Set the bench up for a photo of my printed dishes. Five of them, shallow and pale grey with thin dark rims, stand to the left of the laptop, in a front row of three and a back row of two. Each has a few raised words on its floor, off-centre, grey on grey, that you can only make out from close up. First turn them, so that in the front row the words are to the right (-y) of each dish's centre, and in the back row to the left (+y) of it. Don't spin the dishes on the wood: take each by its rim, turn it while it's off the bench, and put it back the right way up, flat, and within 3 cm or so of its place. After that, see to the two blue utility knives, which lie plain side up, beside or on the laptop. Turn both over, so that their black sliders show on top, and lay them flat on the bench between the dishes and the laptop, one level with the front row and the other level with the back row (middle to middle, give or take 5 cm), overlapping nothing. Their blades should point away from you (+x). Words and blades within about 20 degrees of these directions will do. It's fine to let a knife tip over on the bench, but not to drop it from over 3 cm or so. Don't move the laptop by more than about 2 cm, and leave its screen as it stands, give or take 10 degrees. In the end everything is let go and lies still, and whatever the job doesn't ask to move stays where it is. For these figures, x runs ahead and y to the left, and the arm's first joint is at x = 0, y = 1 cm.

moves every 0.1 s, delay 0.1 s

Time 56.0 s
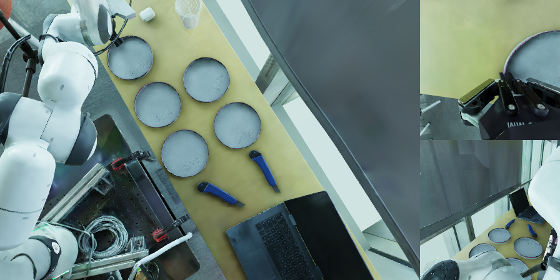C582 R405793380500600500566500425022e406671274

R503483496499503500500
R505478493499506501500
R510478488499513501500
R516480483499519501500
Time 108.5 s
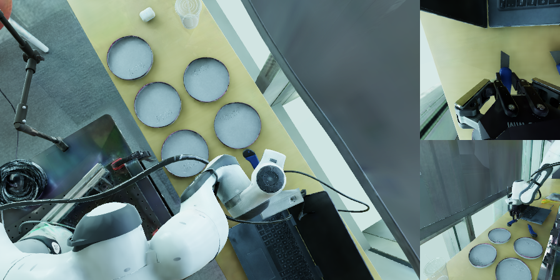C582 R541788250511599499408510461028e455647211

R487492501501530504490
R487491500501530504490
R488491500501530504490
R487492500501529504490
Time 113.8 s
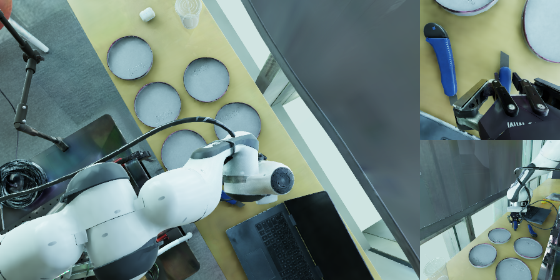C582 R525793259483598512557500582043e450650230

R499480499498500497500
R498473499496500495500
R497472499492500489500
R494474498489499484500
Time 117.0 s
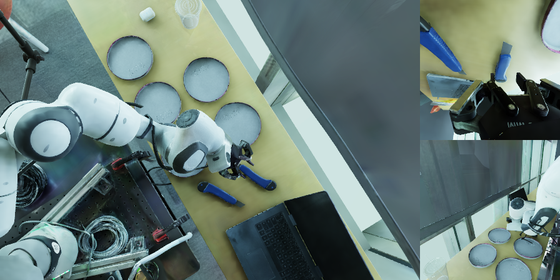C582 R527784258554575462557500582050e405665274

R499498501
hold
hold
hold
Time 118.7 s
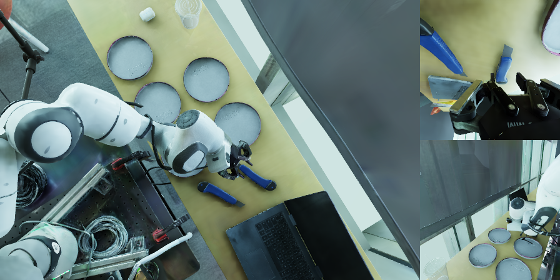C582 R526786258552577463558500582050e406664274

R508516501
R508517500
R508518500
R508516500498502498500
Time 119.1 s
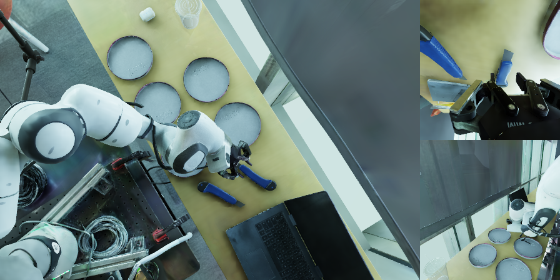C582 R526788258552577463558500582050e407666274

R508516500499502498500
R508515500499502498500
R508513500499502497500
R508511499499502497500
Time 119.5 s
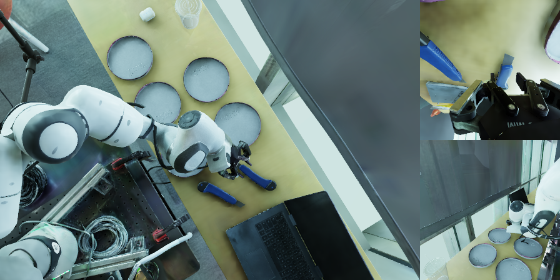C582 R526790258552577463558501582050e407668274

R507510500499502497500
R507509499499501497500
R507508499
R507508499
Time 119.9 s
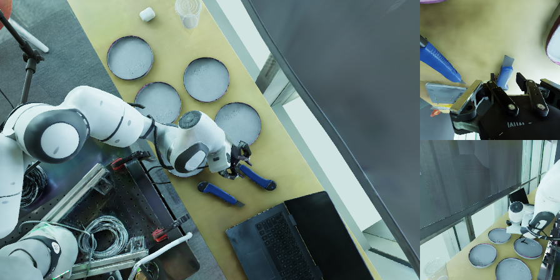C582 R526791258552577463558501581050e407669274

R507507499
R506504499
R505501499
R503498499
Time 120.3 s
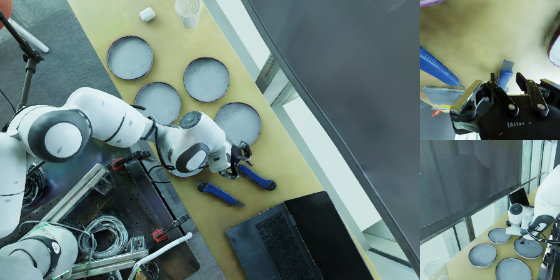C582 R528794258553576462559500581050e407672274

R501497500
R499497501
R498497501
R497498500
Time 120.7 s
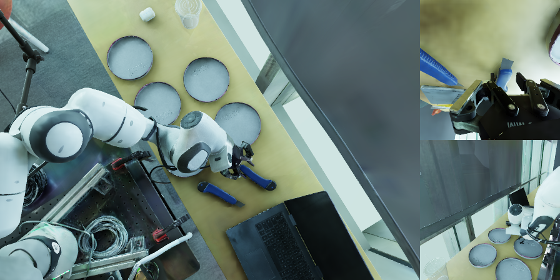C582 R529793258554575462559500581050e407673274

R497498500
R497498500
R497498500
R497498499
R498499499
R498499498
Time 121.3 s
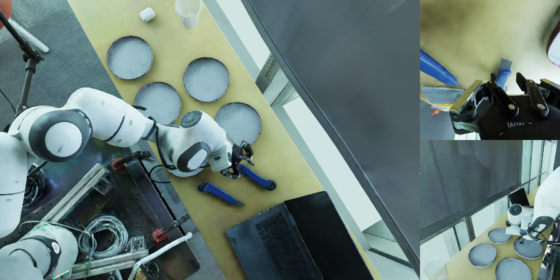C582 R528793258554575461558500581050e407673274

R498499498
R498499499
hold
R499499501
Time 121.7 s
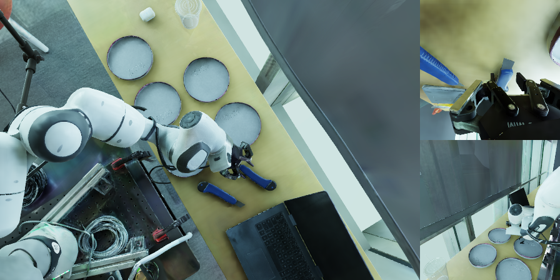C582 R528793258554575461559500581050e407673274

R500499501
R500499501
hold
hold
hold
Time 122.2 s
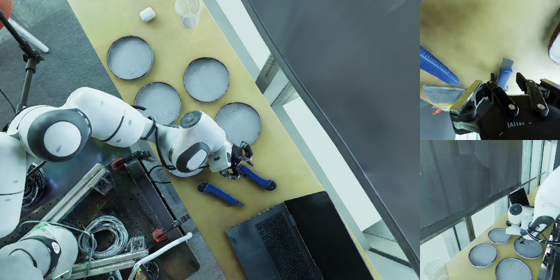C582 R528793258553575461559500581050e407673274

R500501500500500501460
R500501500500500501460
R500501500500500501460
R500501500500500501463
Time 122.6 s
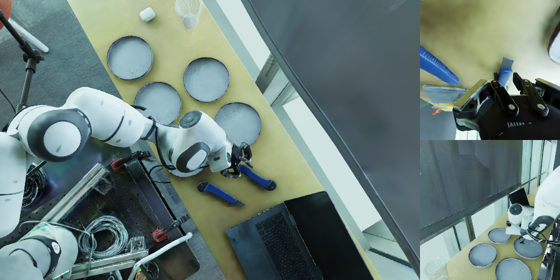C582 R528793258553575461559500581028e407672274

R500501500500500501472
R500501500500500501472
R500501500500500501472
hold
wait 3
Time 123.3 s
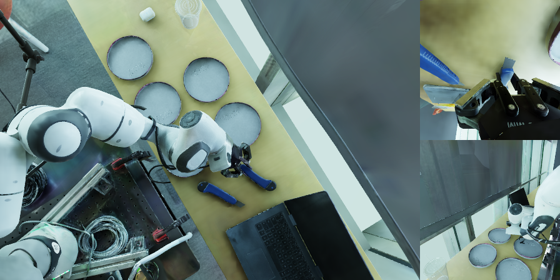C582 R528793258553575461559500581028e407672274

R500497501
R500494501
R500486501499499501490
R499478500497497502490
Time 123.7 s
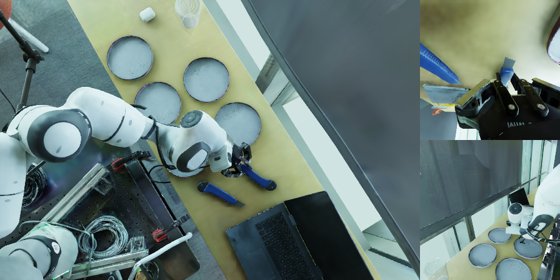C582 R528792258553576461559500581028e407671274

R499473498492494504490
R499469496488491506490
R498469496484488507490
R497471496482486508490
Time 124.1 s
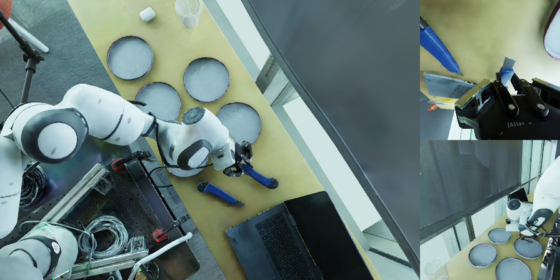C582 R529785258551576459552511585028e407666274

R496474496480485509490
R495477496480485510490
R496478495479484511490
R498478496479484511490
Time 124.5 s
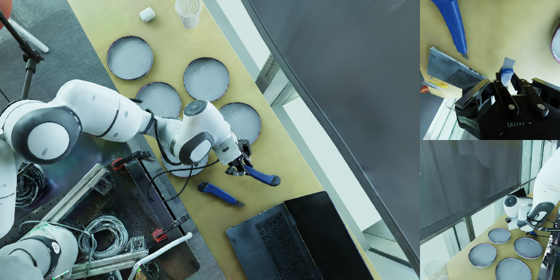C582 R527780258548574453536532588028e406661274

R499478496480484511490
R500478498480485511490
R501479499480485511490
R502480500480485511490
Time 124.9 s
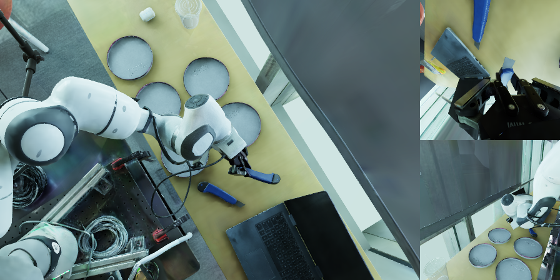C582 R526775256545572447516552584028e406658273

R502481500480485512490
R503482500481485512490
R504484500481485513490
R504485500481485513490
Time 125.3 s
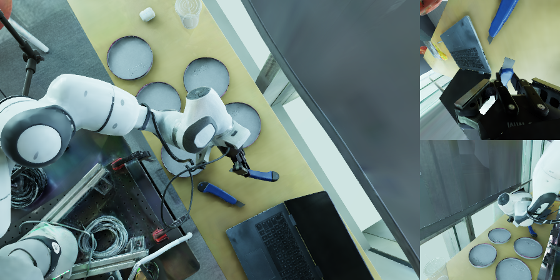C582 R525771256543568440494568573028e406655273

R504487500481486514490
R504489501482486514490e509496496
R504491501483487515490e511496495
R504492501483487515490
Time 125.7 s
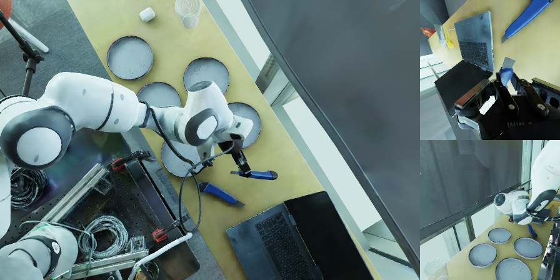C582 R525767255541563434472578557028e407654272

R504492501483487515490
R503493502483487515490
R502494502483488516490
R502495502483488516490
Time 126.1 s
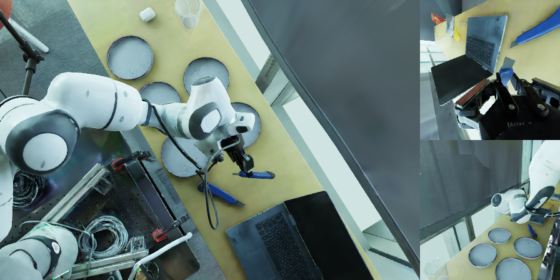C582 R525765254539559429451578539028e410653270

R503496502483488516490
R503497502483488516490
R503498502483488516490
R504499502483489517490
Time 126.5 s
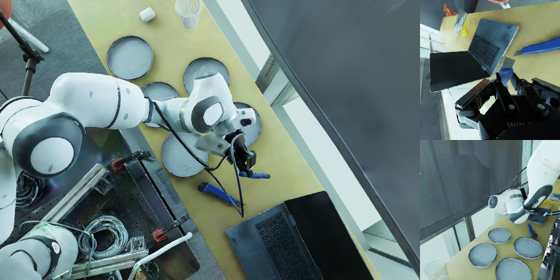C582 R524763254536554424433571519028e412653270

R504501501484489517490
R505502501484489517490
R505504500483489516490
R505505501483489516490
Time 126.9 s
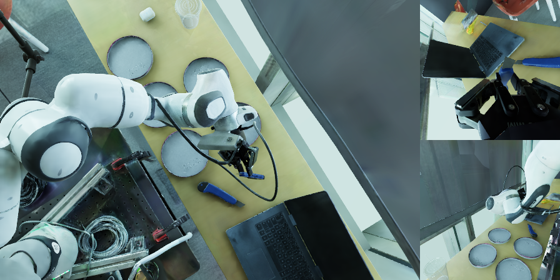C582 R524761254533550420418557502028e415654268

R505507501483489516490
R506509501482489517490
R506511501482490517490
R507513500482490517490
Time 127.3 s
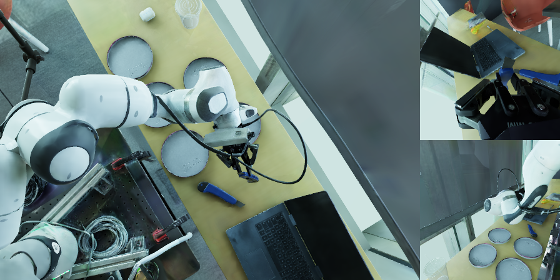C582 R523761253530546416408536487028e418656267

R507514501483490517490
R507515501483490517490
R507515501484491515490
R507515501485491513490
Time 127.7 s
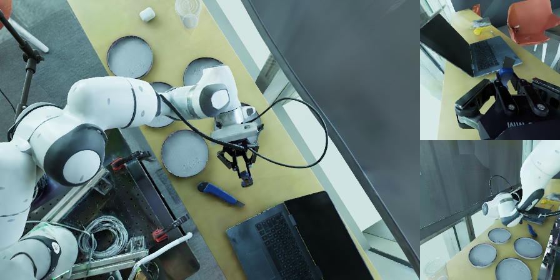C582 R522761253527541413404515477028e420660267

R507515502488493509490
R506514502490494506490e508528497
R506513502493496501490
R506512502495497499490
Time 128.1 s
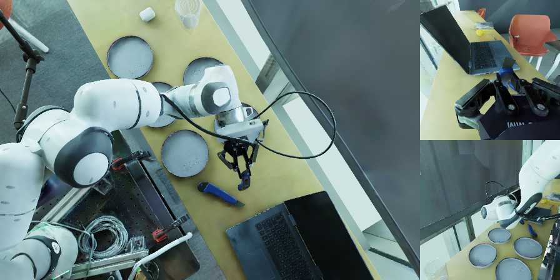C582 R523762253527536411404499471028e422664266

R505511502496497497490
R505511502496497496490
R503512502496497496490
R502512501497498496490
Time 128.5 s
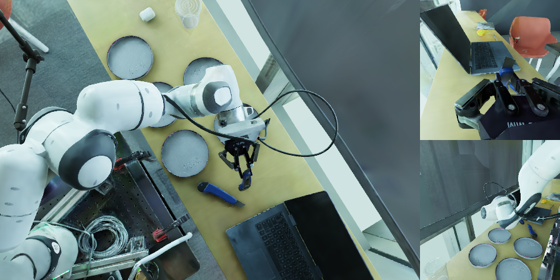C582 R524763253528535411405497470028e423666265

R501509500498499496490
R501505500498500497490
hold
R501497501
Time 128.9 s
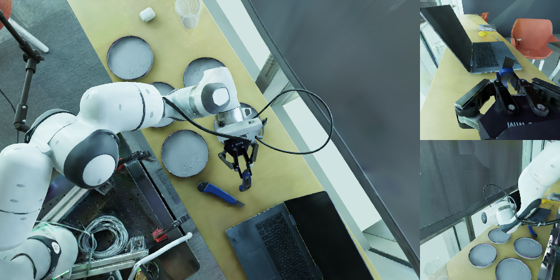C582 R524766253529532410405499469028e423669266

R501496500
R501496499
R500497498
R499498498
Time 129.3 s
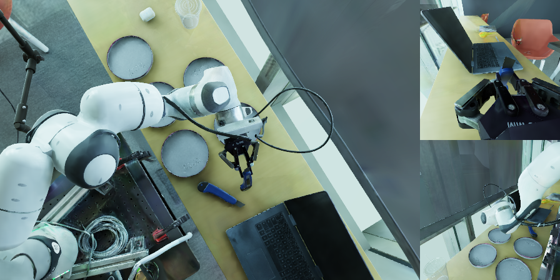C582 R524766253529532410405500469028e423670266

R498499499
R498500499
R498500499
R498500499
R498500499
R498500499
R498500499
R498499500
R498499500
R498499501
R498499501
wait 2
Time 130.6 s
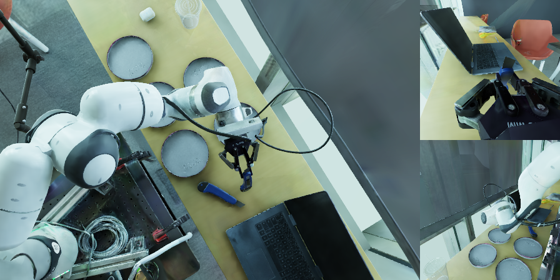C582 R524765253529532410405500469028e423670266

hold
hold
hold
hold
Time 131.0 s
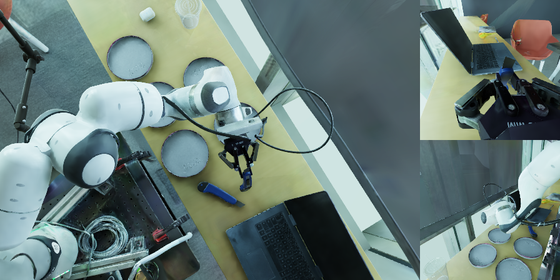C582 R524765253529532410405499469028e423669266

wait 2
R500502502
R500503504
R499506508
R498509513
R496512518
R496515522
R496517523
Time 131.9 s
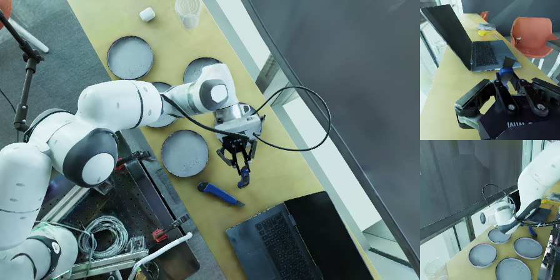C582 R522767257529534410405499469028e422671266

R496519523
R497520522
R497521522499499499490
R498522521503500500490
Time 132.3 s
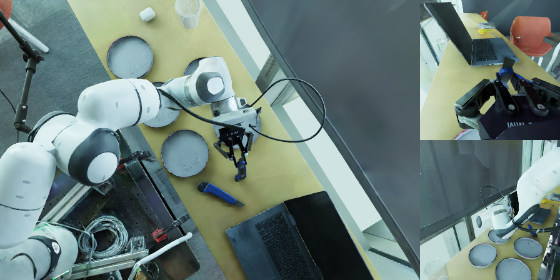C582 R520769262529533410405499469028e422675266

R498524520507501501490
R498523517513503504490
R500522514519504506490
R503522511525505507490
